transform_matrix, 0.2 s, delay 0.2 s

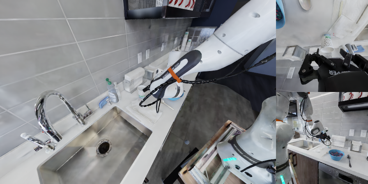R 604 161 145, 63 8 -77, -13 99 -1, 88. Camera 158 511 596, 66 -38 -65, -52 -85 -3
matrix: -0.763 -0.134 0.632 0.604 -0.108 0.991 0.080 0.161 -0.637 -0.007 -0.771 0.145; gripper: 0.088

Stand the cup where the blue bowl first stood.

matrix: -0.763 -0.121 0.635 0.639 -0.096 0.993 0.074 0.165 -0.639 -0.004 -0.769 0.106
